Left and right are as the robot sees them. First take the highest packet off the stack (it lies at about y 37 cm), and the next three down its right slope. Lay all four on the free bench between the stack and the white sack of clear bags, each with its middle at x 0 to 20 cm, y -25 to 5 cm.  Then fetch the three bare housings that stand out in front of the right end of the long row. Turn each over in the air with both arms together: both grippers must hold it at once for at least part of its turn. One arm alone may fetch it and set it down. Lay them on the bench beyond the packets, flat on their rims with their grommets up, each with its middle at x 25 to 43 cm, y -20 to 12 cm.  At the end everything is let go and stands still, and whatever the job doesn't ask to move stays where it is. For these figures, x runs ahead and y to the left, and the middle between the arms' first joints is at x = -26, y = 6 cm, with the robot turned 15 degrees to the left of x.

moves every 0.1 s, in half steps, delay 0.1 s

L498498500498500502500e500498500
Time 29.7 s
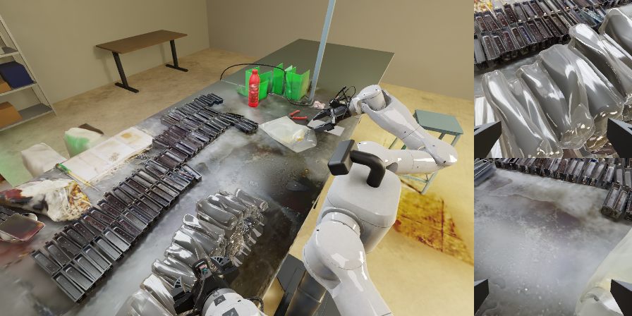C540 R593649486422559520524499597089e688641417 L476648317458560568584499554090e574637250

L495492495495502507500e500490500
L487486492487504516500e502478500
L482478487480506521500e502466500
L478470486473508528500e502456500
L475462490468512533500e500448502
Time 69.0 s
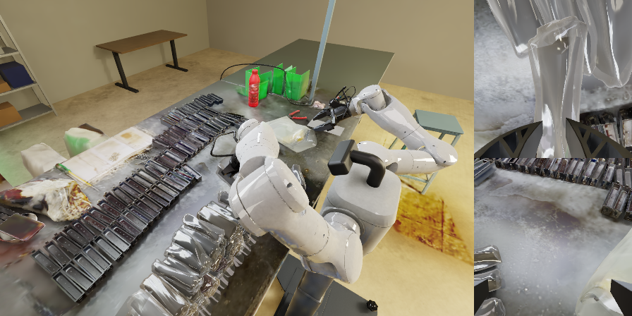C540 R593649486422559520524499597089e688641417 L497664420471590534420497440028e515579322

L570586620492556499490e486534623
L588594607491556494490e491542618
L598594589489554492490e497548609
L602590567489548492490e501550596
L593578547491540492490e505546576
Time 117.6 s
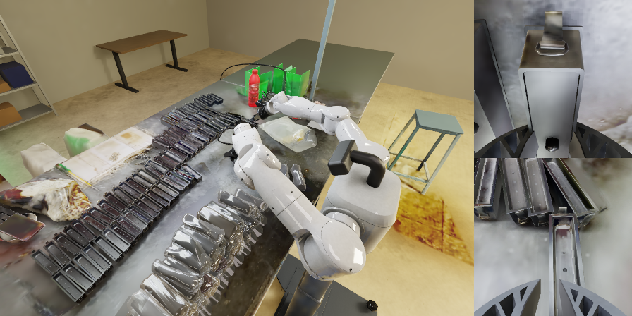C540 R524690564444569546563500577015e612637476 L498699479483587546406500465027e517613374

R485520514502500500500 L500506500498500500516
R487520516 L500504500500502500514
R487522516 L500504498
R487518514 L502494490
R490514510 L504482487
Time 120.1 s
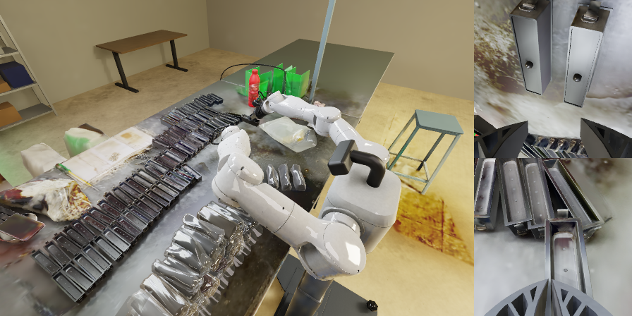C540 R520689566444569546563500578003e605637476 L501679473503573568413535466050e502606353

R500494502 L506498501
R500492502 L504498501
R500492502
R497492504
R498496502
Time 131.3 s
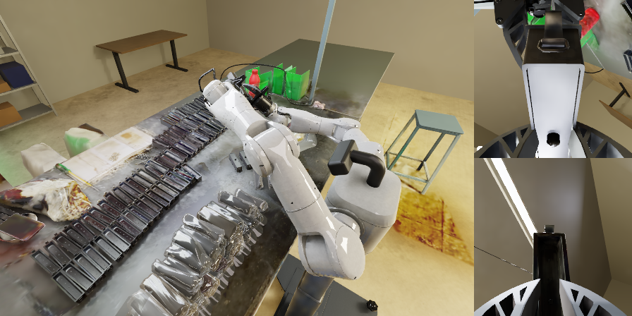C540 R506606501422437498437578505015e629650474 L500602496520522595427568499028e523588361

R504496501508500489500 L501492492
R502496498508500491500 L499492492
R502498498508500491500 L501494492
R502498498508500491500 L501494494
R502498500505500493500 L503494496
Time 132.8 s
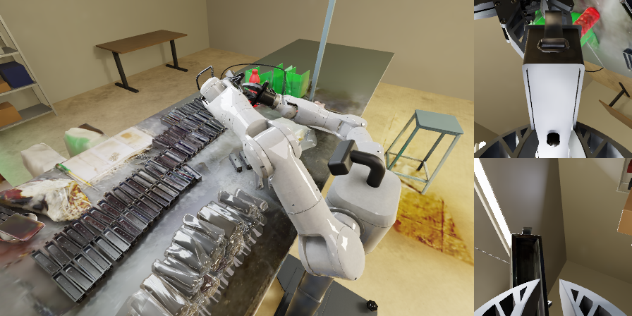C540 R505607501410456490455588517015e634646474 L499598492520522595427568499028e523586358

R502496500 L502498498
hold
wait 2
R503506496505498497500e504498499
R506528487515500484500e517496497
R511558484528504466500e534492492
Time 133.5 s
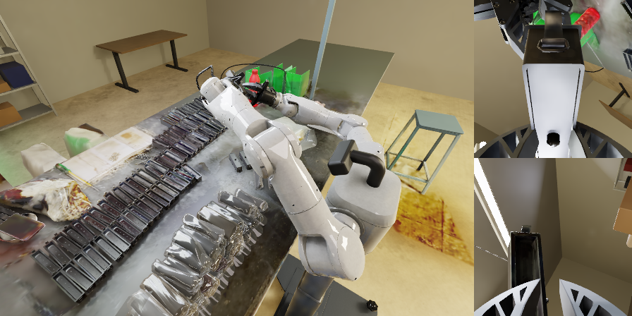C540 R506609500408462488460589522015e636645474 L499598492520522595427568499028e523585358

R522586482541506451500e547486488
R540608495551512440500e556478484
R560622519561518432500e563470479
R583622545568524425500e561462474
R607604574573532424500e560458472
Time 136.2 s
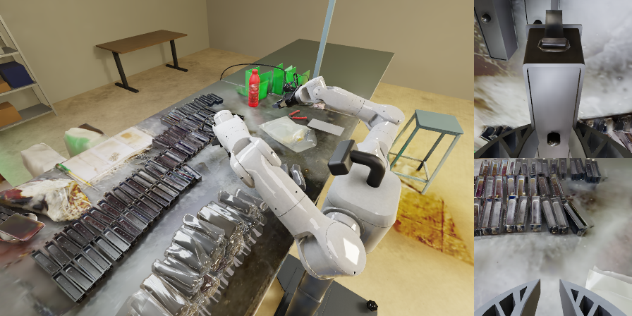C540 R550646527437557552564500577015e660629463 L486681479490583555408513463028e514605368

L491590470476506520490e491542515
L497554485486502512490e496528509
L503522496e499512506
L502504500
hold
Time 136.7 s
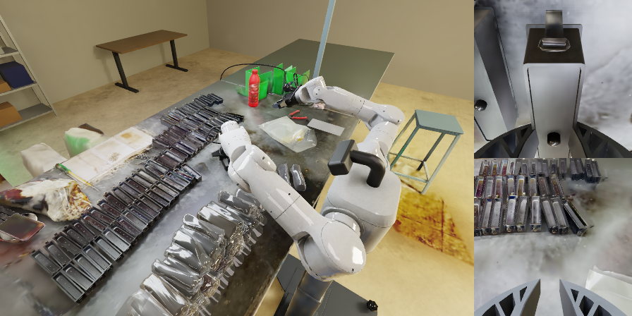C540 R550646527437557552564500577015e660629463 L485693474483588545406500465028e512612370

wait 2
L500514500
L500526500
L500530500
L500526500
L500518500
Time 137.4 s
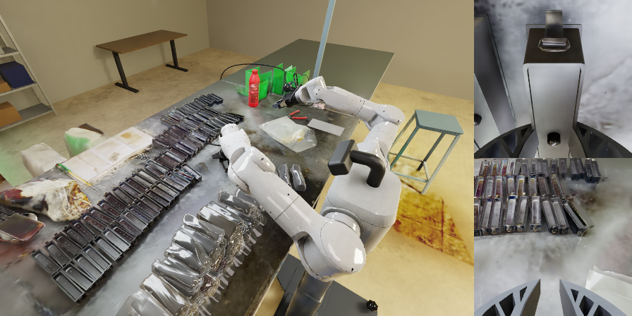C540 R550646527437557552564500577015e660629463 L485698474483588545406500465028e512614370

L500514500
L500510500500502500515
L500506500500502500515
L498502500500500500513
hold
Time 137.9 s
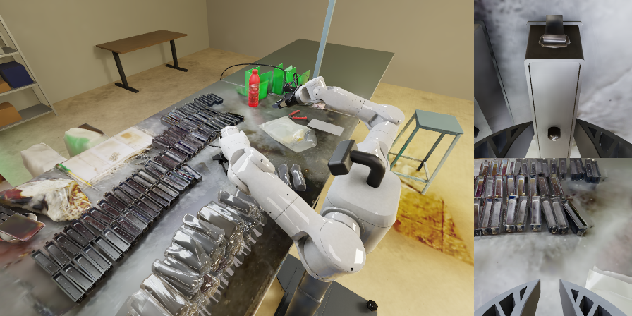C540 R550646527437557552564500577015e660629463 L485699475484588545406500466041e512615371

hold
hold
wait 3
L503490494
L506480491
L501482492
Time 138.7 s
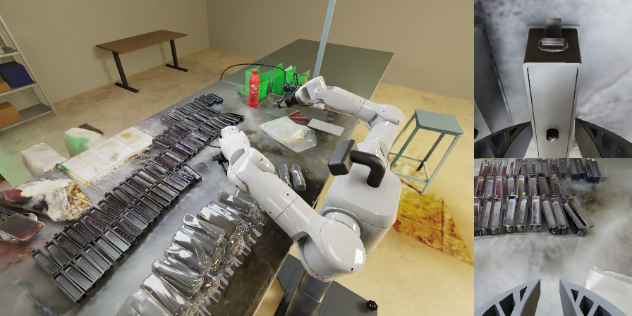C540 R550646527437557552564500577015e660629463 L486698473483588545406500465041e512614370

L503480492
L506476489e504470489
L503478494e505474493
L499478492
L506478489
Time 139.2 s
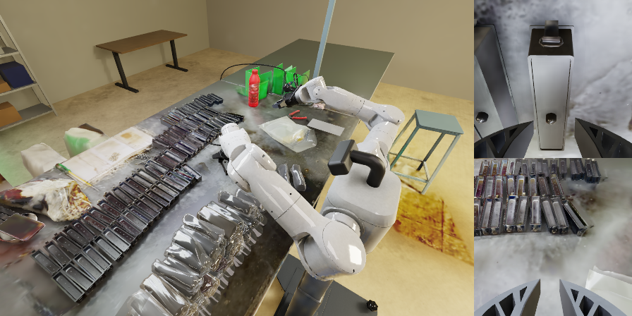C540 R550646527437557552564500577015e660629463 L486694471483588545406500465041e512608368

L510472490502500500529
L517472495502500500529
L521474496500500500517
L521474496
L521474494
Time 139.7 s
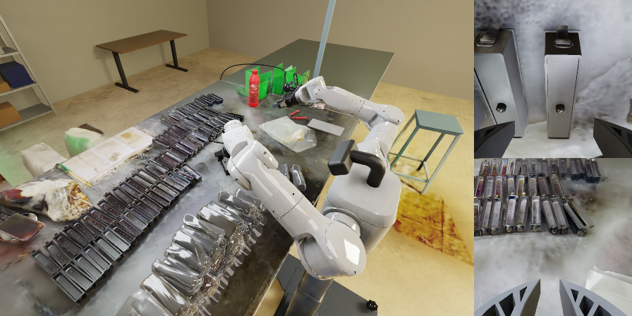C540 R550646527437557552564500577015e660629463 L490688469483588545406500465070e513603365

L521474494
L521474496
L521474496
L513482498
L504490501
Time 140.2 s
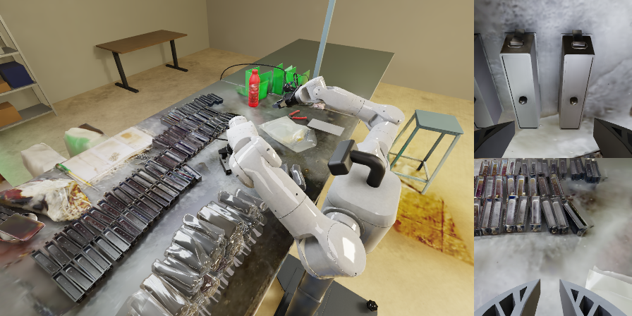C540 R550646527437557552564500577015e660629463 L494683468483588545406500465070e514599363

hold
hold
hold
hold
hold
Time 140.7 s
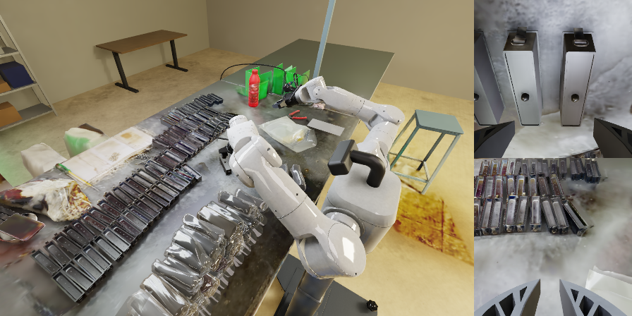C540 R550646527437557552564500577015e660629463 L494683468483588545406500465070e514599363

hold
hold
hold
hold
hold
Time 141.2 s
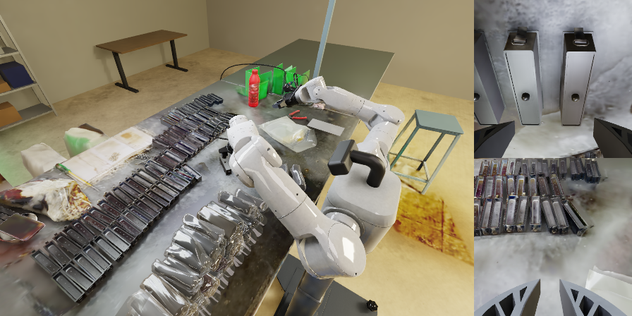C540 R550646527437557552564500577015e660629463 L494683468483588545406500465070e514599363

hold
hold
hold
hold
hold
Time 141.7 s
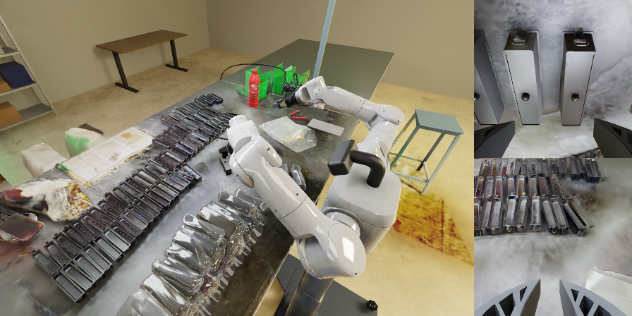C540 R550646527437557552564500577015e660629463 L494683468483588545406500465070e514599363

done
